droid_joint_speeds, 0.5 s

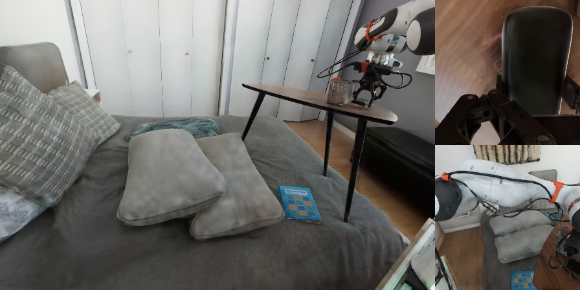R joints -29 41 -27 -70 20 105 28, 504 -527 -18, 0 5 -100, 99 14 1, 63. Camera 66 637 239, 71 -54 -45, -58 -81 6

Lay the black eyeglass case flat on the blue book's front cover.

[0.00, 0.00, 0.00, 0.01, 0.00, 0.00, 0.00, 0.74]
